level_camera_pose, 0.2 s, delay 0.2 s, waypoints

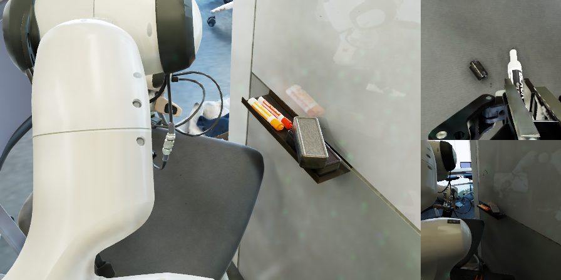R -205 751 727, -28 81 -51, -87 0 49, 17. Camera 765, 0 66 75, 100 0 0
R449688432472581449413500549017

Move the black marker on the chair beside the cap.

R448692429466582454420500560000
